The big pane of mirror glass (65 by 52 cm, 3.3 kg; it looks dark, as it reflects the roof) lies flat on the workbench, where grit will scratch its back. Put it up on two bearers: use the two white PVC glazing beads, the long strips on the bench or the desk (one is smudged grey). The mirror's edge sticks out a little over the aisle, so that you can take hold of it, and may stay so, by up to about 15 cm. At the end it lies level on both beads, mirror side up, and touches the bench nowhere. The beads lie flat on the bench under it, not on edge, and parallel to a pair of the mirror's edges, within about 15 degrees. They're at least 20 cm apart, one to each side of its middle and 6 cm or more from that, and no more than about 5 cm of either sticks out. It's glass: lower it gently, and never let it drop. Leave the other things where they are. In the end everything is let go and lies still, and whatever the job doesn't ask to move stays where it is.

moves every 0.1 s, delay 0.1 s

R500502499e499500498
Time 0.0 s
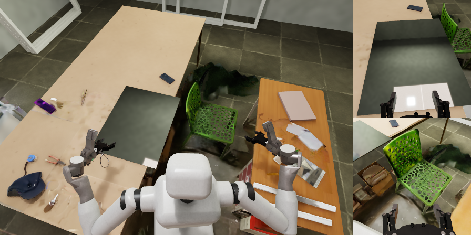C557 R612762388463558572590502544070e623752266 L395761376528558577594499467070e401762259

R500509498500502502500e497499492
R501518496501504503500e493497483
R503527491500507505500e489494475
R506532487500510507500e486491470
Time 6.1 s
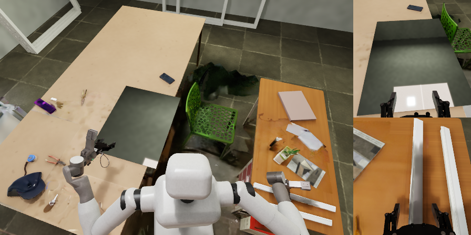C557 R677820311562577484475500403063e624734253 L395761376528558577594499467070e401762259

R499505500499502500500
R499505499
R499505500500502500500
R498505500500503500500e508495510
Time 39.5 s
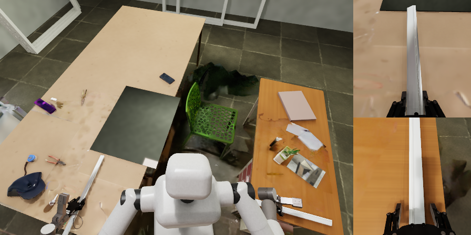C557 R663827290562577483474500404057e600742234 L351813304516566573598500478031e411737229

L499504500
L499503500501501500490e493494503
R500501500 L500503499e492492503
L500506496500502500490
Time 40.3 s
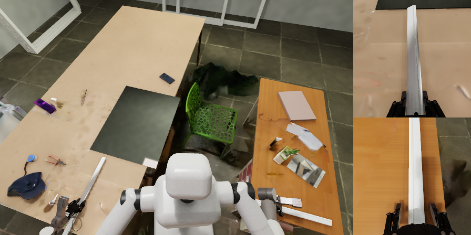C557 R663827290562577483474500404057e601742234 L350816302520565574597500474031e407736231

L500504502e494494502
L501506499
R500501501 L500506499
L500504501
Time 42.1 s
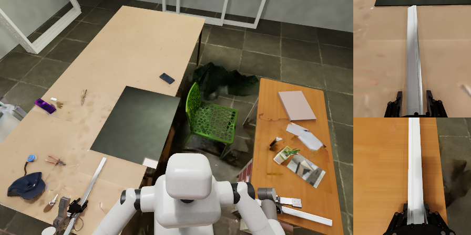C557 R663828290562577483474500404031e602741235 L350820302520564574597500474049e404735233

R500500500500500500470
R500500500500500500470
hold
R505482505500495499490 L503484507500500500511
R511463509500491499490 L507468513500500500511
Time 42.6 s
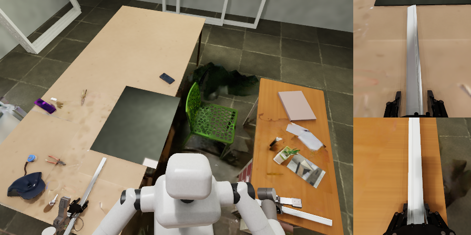C557 R663827290562577483475499403031e602740234 L350820303520564574597500474054e405734233

R519454515500486498490 L513463520500502500508
R524456518500483497490 L517467523500504500500
R525458518500482497490e489488491 L520470527501504500500e511501491
R525458518500483497490e486496492 L521472528501503500500e513509491
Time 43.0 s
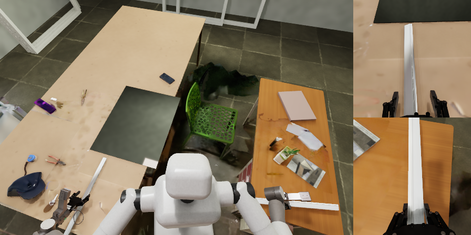C557 R669811297565576497496500400031e602730231 L356807311522565573596499471062e407727229

R525458518501484497490 L521469532503503500500
R525458519500483497490 L522470532502504501500
R523458517499483497490e495495497 L522472530501504501500e504506498
R521459518500482497490e494503498 L523472529501504500500e504511500
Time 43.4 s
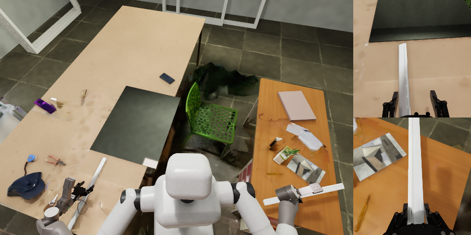C557 R678796306565575514522500402031e599725229 L364796323525564573595499467063e410728227

R511461521503484496490 L522469532502503500500
R501463521503484495490 L522470531501504500500
R491466524503483495490e485508495 L522471531501504500505e495507506
R487467524503484495490e484516496 L522472530501504500505e494510508
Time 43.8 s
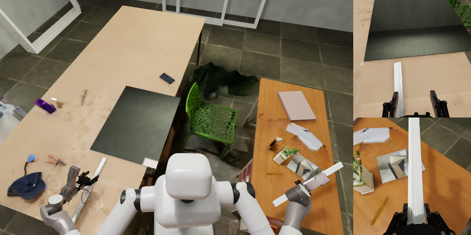C557 R680781316562571533547501412031e597724227 L372785335529563572593499464063e409730228

R486467527505484495490 L523470531502504501500
R486467526504483495490 L523470531502504501500
R486468524503483495490e494510500 L522471531501504500500
R486468524503483495490e497516502 L522471531501504500500
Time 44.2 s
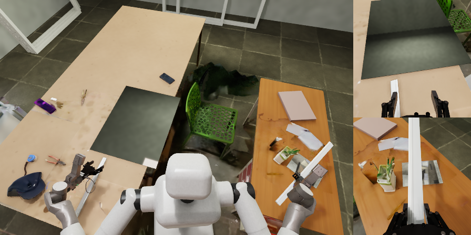C557 R673769327555566552567502426031e593726226 L381774347532563571591499459067e406732231

R486466527505484495490 L523471531501504501500e484506518
R486467526504484495490 L523471530501504500500e483506520
R486468526504483495490e508507505 L522470531502504500500
R487468525503483495490e511512507 L522471530502504501500
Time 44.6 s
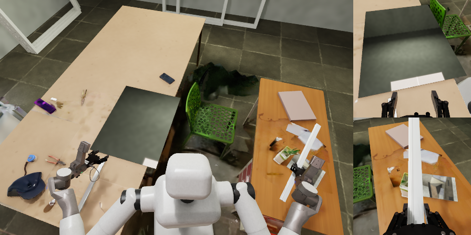C557 R667758336545560566582502443031e593728226 L388764357535562570590498456067e399733237

R494478515503491497490 L514482518501503501500
R500491504501498498490 L505492507
R502499499
hold
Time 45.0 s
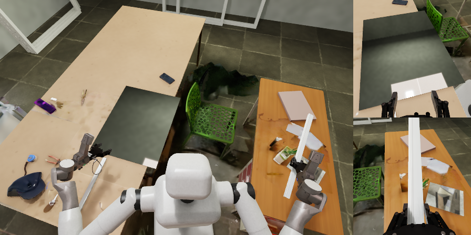C557 R664750343537557574590500456031e596731228 L394757365537562569588500452067e394733243

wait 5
R499501501e499502500
R496505505502499502490e500506502
R490511511503497504490e502511504
R485516517504495506490e504516506
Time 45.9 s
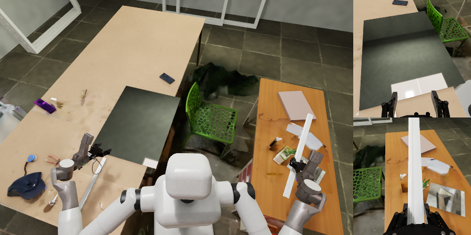C557 R663751344535556575590501456031e596733229 L394757365537562569588500452067e394733243

R479520524505493508490e506521510
R473522531506491510490e508525513
R465522537507489511490e509529517
R458522542507487511490e509532520
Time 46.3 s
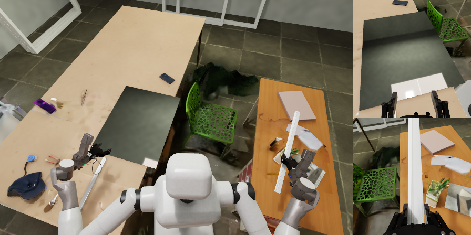C557 R653760353521554581593515466031e598741233 L394757365537562569588500452067e394733243

R450520548508484512490e510534524
R442515552509482512490e511535529
R434510554510481511490e510535533
R427503554510479511490e510534537
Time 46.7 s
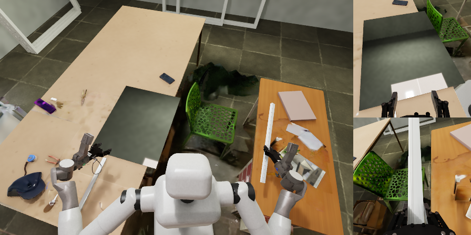C557 R632767372493547588594532490031e602754243 L394757365537562569588500452067e394733243

R420496553510476510490e511532543
R414489550510474508490e512529547
R409483544511473506490e511525550
R407479537511473504490e511521552
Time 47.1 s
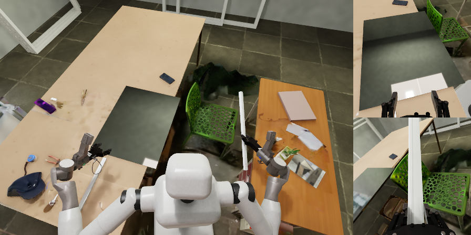C557 R599766391458532585586543526031e606766260 L394757365537562569588500452067e394733243

R407476528510472501490e511516554
R408474519509471499490e511511556
R411475510509472496490e511505556
R417479502509472494490e511500554
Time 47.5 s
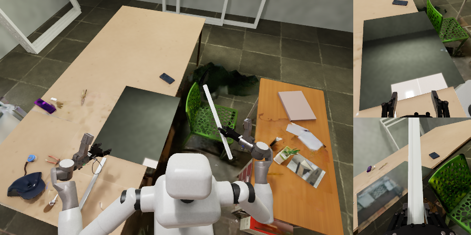C557 R566759399431522568571539559031e609772278 L394757365537562569588500452067e394733243

R423483494509473492490e511494553
R433489489508474489490e511489551
R441495485507475487490e510485548
R452501484506478486490e510482545
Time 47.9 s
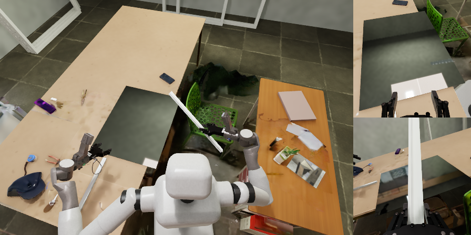C557 R535753397412525540546524585031e613771299 L394757365537562569588500452067e394733243

R462507482505480485490e510479539
R472511483505482484490e510477535
R481515485504484484490e509475531
R490516487503486484490e509474527
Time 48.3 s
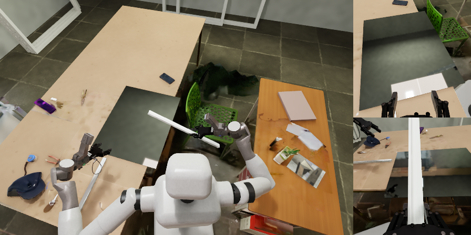C557 R518757388412544514520509598031e616762317 L394757365537562569588500452067e394733243

R497518490503488484490e508475523
R503518492503490484490e507476519
R507517494502492485490e507477516
R510515496501494487490e506479512
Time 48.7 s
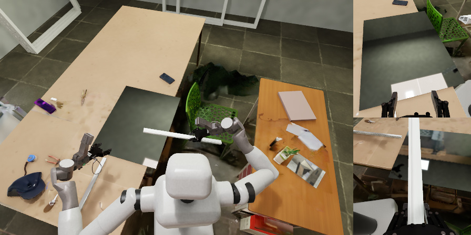C557 R517765384422563503505502600031e619752326 L394757365537562569588500452067e394733243

R512513498501496489490e506481509
R512511499501497490490e505484507
R510509499500497492490e503487506
R507507499500498494490e502491504
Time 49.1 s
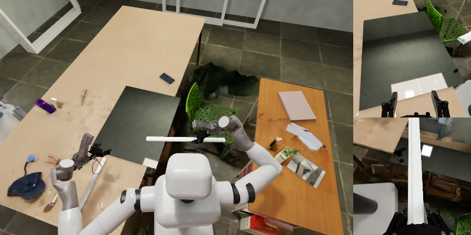C557 R521770383432573500499500600031e621746329 L394757365537562569588500452067e394733243

R505504500500499497490e502495502
R503502499e501498500
hold
hold
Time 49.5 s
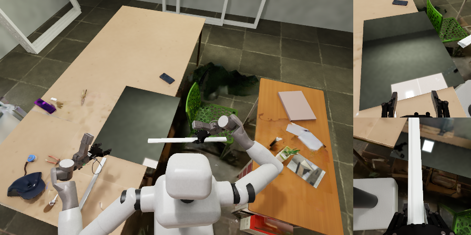C557 R523771383436576499498499600031e622743330 L394757365537562569588500452067e394733243

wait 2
L501501500e501501500
L503502501501500498500e501504501
L507504503501501497500e500507502
L511505506501502496500e500510505
L514506509502502495500e499514508
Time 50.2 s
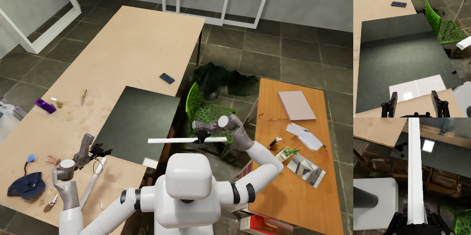C557 R523772383436576499497500600031e622743330 L395758366539560569588498452067e394734244

L518506511502503494500e500517510
L522507513502504493500e500519512
L527506515503505492500e499520515
L532505516503506491500e500522517
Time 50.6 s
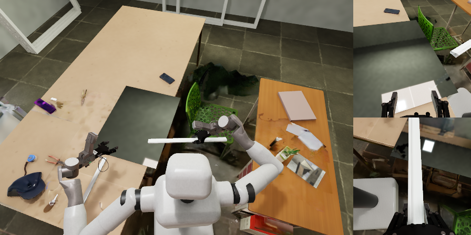C557 R523772383436576498497500600031e622743330 L403760371549554569584491447067e394741248

L536503518503507491500e500523521
L540501520503508491500e499523524
L545499520504510492500e499521527
L549497520504511492500e499520530
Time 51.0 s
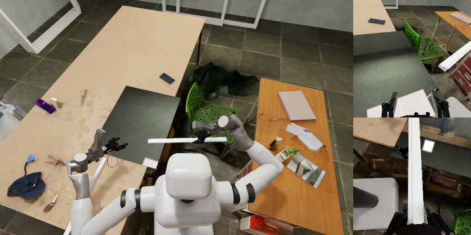C557 R523772383436576498497500600031e622743330 L416762377560545566578484439067e394749255

L552495519504512493500e500519533
L555492517504513494500e499516536
L557490515504514495500e499513538
L558488513504514497500e499510540
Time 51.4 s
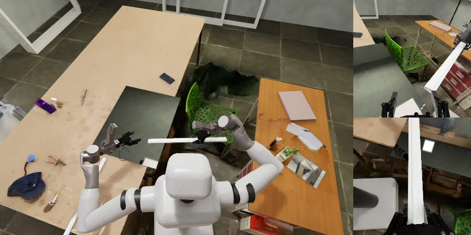C557 R523772383436576498497500600031e622743330 L440760385577534555563480425067e393757270

L558487510504515498500e499506541
L558488506504515500500e499502542
L556489502504515501500e499498542
L553490499503515503500e499494541
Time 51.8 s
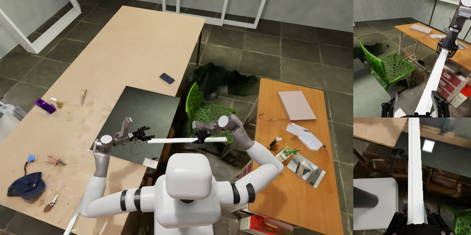C557 R523772383436576498497500600031e622743330 L463755389587530539545482413067e392759286

L549492497503515505500e499490541
L545495494504514506500e500487539
L541498492504513507500e500485535
L535501492503512508500e500482533
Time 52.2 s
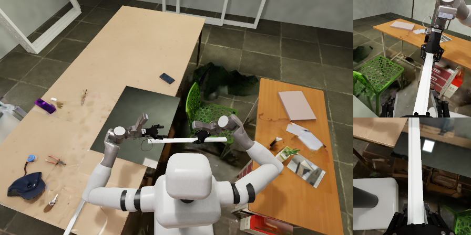C557 R523772383436576498497500600031e622743330 L480753388591534523529487405067e392756300

L529503493503511509500e500479531
L524505493503510510500e500478528
L519507494503508510500e500477525
L514508494503507510500e500478521
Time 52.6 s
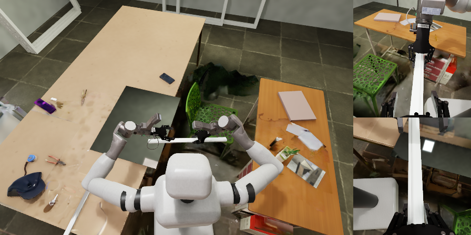C557 R523772383436576498497500600031e622743330 L493754385589544510515493401067e391748312

L510509496503506510500e500478518
L507509497502505509500e500479516
L504509498502504509500e500480513
L501508499502503508500e500483510
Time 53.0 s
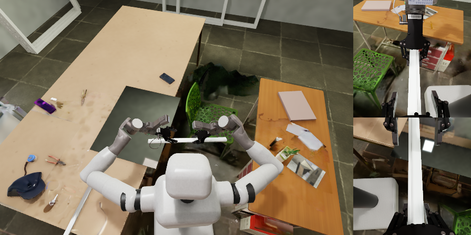C557 R523772383436576498497500600031e622743330 L498758382583556503506497400067e391739320

L499507500502502506500e500485507
L499506501502501505500e500488505
L499504501501501504500e500491504
L499502501e501495503
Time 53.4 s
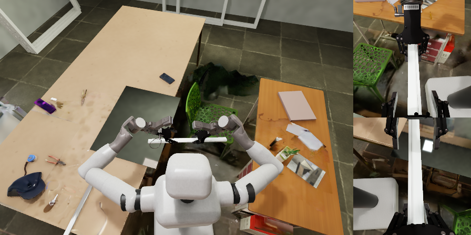C557 R523772383436576498497500600031e622743330 L498760382578562502503499400067e391734322

L500502500e500498502
hold
hold
hold
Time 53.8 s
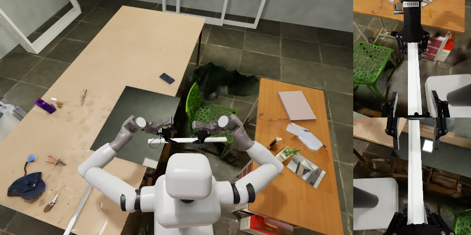C557 R523772383436576498497500600031e622743330 L497761382577564502503499400067e391732323

hold
L504504500501500500496
L506508500
L507510499
L507510499
L506509500
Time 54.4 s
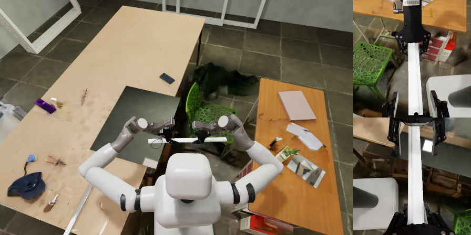C557 R523772383436576498497500600031e622743330 L499763383577564503503501400064e391733323

L505508500
L504508500
L504507500
L504507500
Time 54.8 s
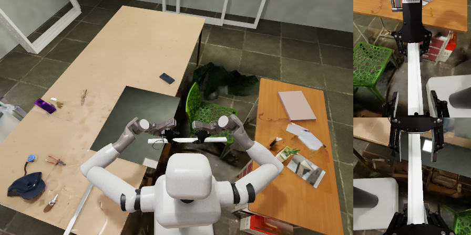C557 R523772383436576498497500600031e622743330 L501766383577564503503501400064e392735324

L503506500
L503506500
L503506501
L503506500
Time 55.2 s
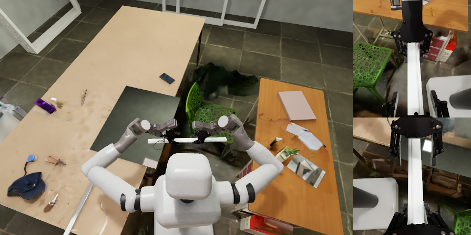C557 R523772383436576498497500600031e622743330 L503767383577564502503501400064e393736325

L502505500
L503505500
L502504500
L501505500500501501492
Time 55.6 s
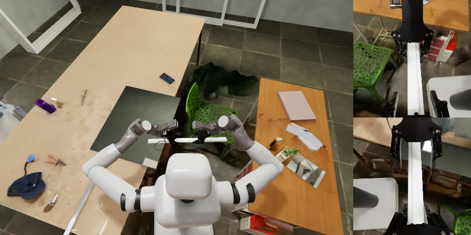C557 R523772383436576498497500600031e622743330 L504769383577564502503501400064e393736325

L500506501500500501492
L501506500500500500495
L500506500
L500506500
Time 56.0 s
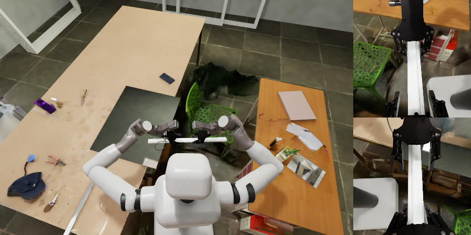C557 R523772383436576498497500600031e622743330 L504770383577564502502501400057e394737325

L499503501499500500460
L499502501500500500460
L500501500500500500460
L500501500500500501470
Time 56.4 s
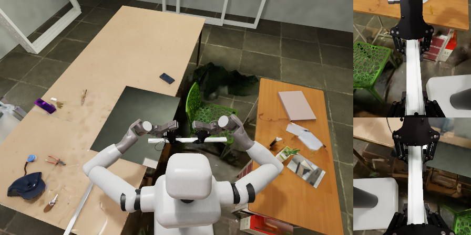C557 R523772383436576499498500600031e622743330 L504771383577564502502500400030e394737325

L500501500500500501470
L500501501500500500470
hold
hold
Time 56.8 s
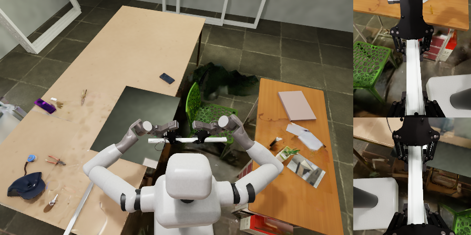C557 R523772383436577499498500600031e622743330 L504771383577564502502500400030e394737325

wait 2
R499499499500500500523
R499499499500500500523
R499500500500500500520
R501500502500501499505
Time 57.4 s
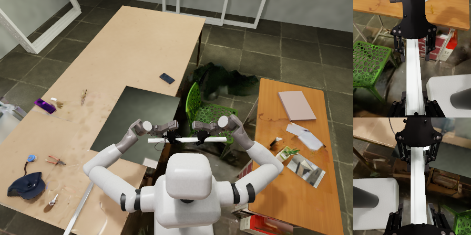C557 R523772382435576498497500600050e622743330 L504772383577564502502500400030e394737325

R501500502
hold
hold
R512484501500500500518
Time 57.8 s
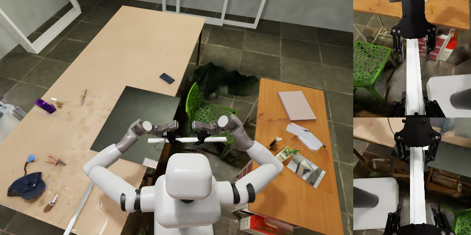C557 R523771383436577498498500600053e622743330 L504772383577564502502500400030e394737325

R523468501500500500518
R531462507502508500511
R533465507501515500500e522469478
R534468506501517499500e523467474
